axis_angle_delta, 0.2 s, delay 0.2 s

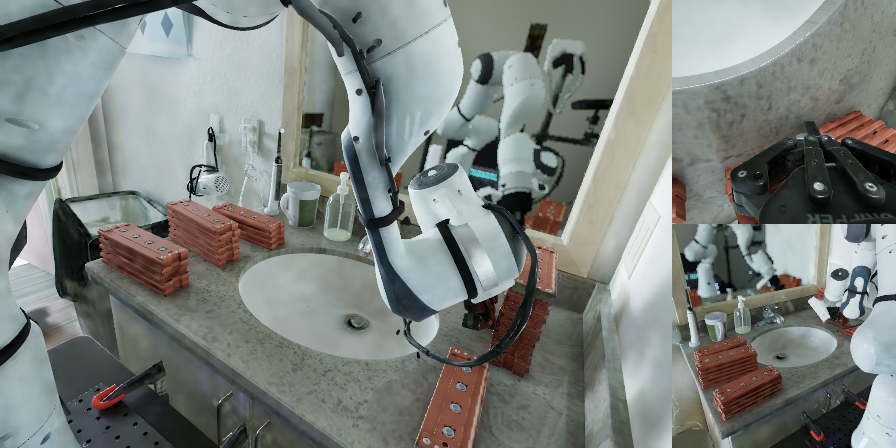R 582 -373 15, 45 -35 -82, 87 0 49, 0. Camera -44 -374 401, 81 45 -38, 52 -85 11

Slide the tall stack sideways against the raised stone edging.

position: -0.8 -3.3 -1.0; rotation: -0.41 0.65 -0.63 3.2; gripper: 0.0
